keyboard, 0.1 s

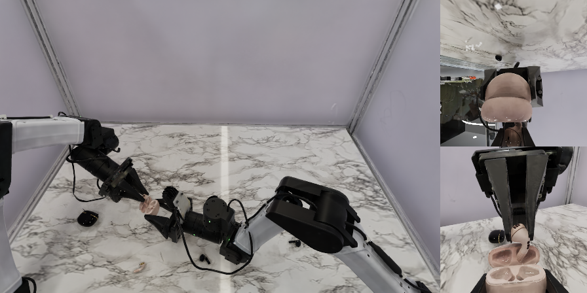R -165 585 412, -95 -4 32, 32 1 95, 49. L -193 543 429, 80 52 -31, 38 -3 92, 16. Camera 673, 1 66 75, 100 -2 0

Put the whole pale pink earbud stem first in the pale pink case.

R> x11 L> x2
